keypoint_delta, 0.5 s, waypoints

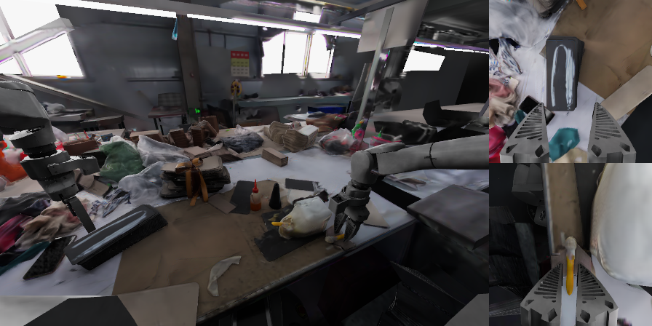R 394 565 480, 0 100 0, -29 0 96, 36. L -532 414 409, 1 100 0, 84 -1 -54, 119. Base. Camera 587, 0 45 90, 100 0 0

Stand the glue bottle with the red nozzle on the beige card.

R490364501487498489494500500 L500500500503500497496500502 B500500500
